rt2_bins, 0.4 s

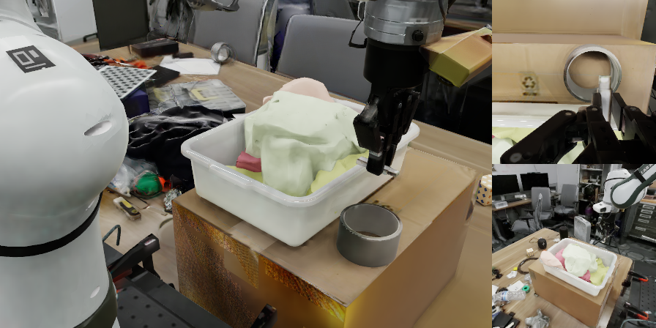R 415 -112 409, -1 0 -100, -100 -1 1, 13. Camera -128 -355 727, 65 58 -49, 66 -75 0

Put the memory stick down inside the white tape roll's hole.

0 128 127 75 128 128 128 255
